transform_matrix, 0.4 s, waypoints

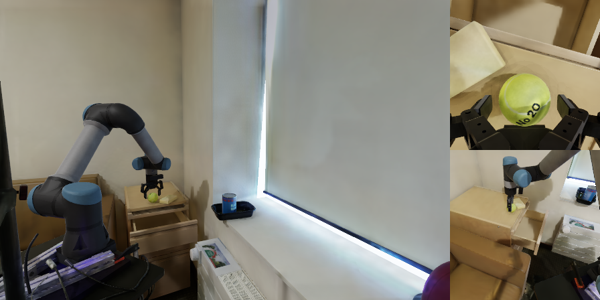R 605 276 30, 1 0 -100, -93 37 -1, 85. Camera -458 -813 531, 88 45 -13, 46 -89 1
matrix: -0.371 -0.929 0.006 0.605 -0.929 0.371 -0.001 0.276 -0.001 -0.006 -1.000 0.030; gripper: 0.085

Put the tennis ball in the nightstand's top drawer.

matrix: -0.371 -0.929 -0.004 0.604 -0.929 0.371 0.000 0.274 0.002 0.003 -1.000 0.022; gripper: 0.045
